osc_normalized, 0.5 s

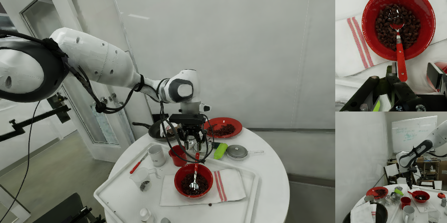R 649 -117 150, -27 -7 -96, -31 95 2, 47. Camera 290 -461 566, 57 72 -39, 70 -68 -24

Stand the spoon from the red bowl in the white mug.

[0.048, 0.034, -0.050, 0.000, 0.019, 0.032, -0.16]
